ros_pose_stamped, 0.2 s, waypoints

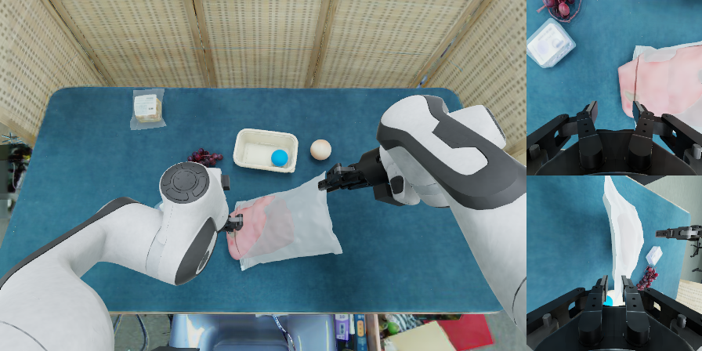R 495 -168 199, -6 63 -78, -8 77 63, 19. L 394 92 127, 0 -1 -100, 11 -99 1, 50. Camera 247 -19 860, 37 1 -93, 5 -100 1
right_pose: {position: {x: 0.4953, y: -0.1676, z: 0.1991}, orientation: {x: 0.047, y: -0.941, z: -0.334, w: 0.017}}
right_gripper: {position: 0.0191}
left_pose: {position: {x: 0.3938, y: 0.0915, z: 0.1274}, orientation: {x: 0.998, y: 0.055, z: 0.000, w: 0.005}}
left_gripper: {position: 0.0500}

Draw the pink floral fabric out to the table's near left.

right_pose: {position: {x: 0.4889, y: -0.1918, z: 0.1901}, orientation: {x: 0.054, y: -0.947, z: -0.315, w: 0.019}}
right_gripper: {position: 0.0000}
left_pose: {position: {x: 0.3941, y: 0.0918, z: 0.1274}, orientation: {x: 0.999, y: 0.052, z: 0.003, w: -0.001}}
left_gripper: {position: 0.0499}
